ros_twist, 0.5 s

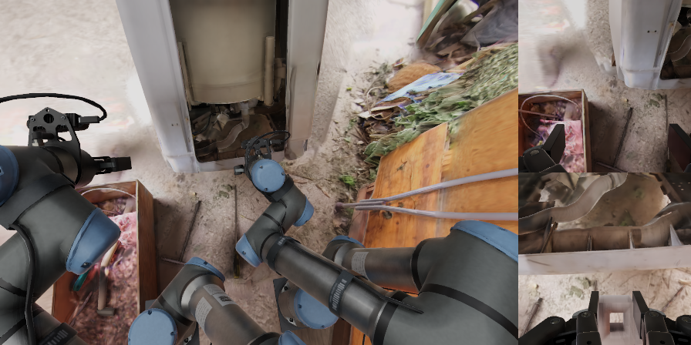R 451 -104 397, 49 2 -87, 0 -100 -2, 31. L 374 258 672, 47 -4 -88, -4 -100 2, 88. Camera 74 -4 1242, 38 -13 -92, -16 -98 8

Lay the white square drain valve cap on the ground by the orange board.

right_twist: {linear: {x: -0.058, y: -0.027, z: -0.017}, angular: {x: -0.02, y: 0.10, z: -0.01}}
right_gripper: {position: 0.012}
left_twist: {linear: {x: 0.000, y: 0.000, z: 0.000}, angular: {x: 0.00, y: 0.00, z: 0.00}}
left_gripper: {position: 0.088}
